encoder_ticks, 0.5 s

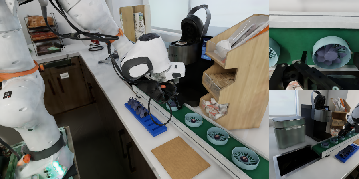R joints -10 3 -2 -145 15 169 -22, 530 -117 61, 34 -2 -94, 7 100 0, 80. Camera 95 -566 488, 41 77 -48, 85 -52 -10
1939,2081,2026,395,2214,3968,1797,80

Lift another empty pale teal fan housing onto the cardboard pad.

1894,2071,1972,444,2281,3904,1642,80
